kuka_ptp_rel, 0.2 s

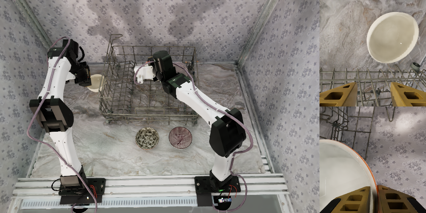R joints 34 106 94 -10 11 -87, 486 -18 288, 86 35 -37, 34 17 93, 7. L joints 2 127 130 -77 6 -98, 486 310 170, 28 -9 -96, 95 20 26, 34. Camera -119 -48 902, 51 0 -86, -2 -100 -1

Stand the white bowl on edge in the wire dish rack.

R: PTP_REL {A1 -0.07, A2 0.35, A3 -0.83, A4 1.38, A5 -0.01, A6 -0.71}
R: GRIP(0.0)
L: PTP_REL {A1 0.10, A2 0.54, A3 -1.02, A4 1.44, A5 0.10, A6 -0.41}
L: GRIP(34.3)
